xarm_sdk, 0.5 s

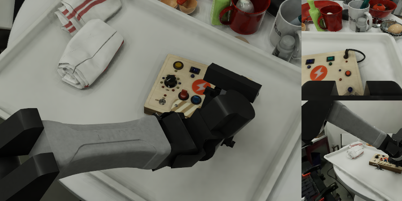R 590 -254 52, 85 8 -52, 10 -99 1, 10. Camera 169 -383 817, 41 31 -86, 60 -80 0
arm.set_servo_cartesian([589.9, -254.1, 52.2, 179.3, -58.5, 6.5])
arm.set_gripper_position(113)

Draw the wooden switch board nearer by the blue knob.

arm.set_servo_cartesian([523.3, -294.5, 54.4, 181.1, -56.8, -16.5])
arm.set_gripper_position(0)
